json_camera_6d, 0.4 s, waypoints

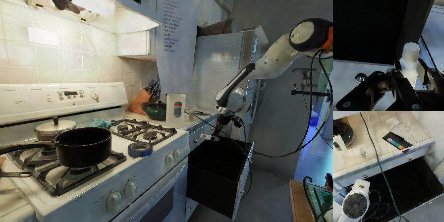R 298 172 1032, -37 88 31, -40 15 -90, 30. Camera 328, 5 -98 -21
{"arm": {"position": [0.298, 0.172, 1.032], "rotation": [0.837, 0.461, -0.295, -0.400, 0.149, -0.904], "gripper": 0.030}}

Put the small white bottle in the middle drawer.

{"arm": {"position": [0.282, 0.350, 1.095], "rotation": [0.886, 0.430, -0.174, -0.265, 0.161, -0.951], "gripper": 0.000}}
